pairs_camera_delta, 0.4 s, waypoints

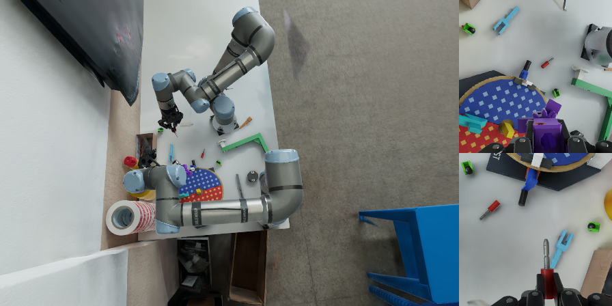R -298 -127 1305, 0 61 79, -85 42 -32, 13. L -236 79 1102, 25 -5 97, 67 -71 -21, 27. Camera 1429, 0 -26 -96

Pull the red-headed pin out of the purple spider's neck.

R: position x=+9 y=-16 z=+141 rotation rx=+13.5 ry=+3.2 rz=-3.8 grip=-13 | L: position x=+28 y=+132 z=-70 rotation rx=-13.3 ry=-11.3 rz=-4.4 grip=-27
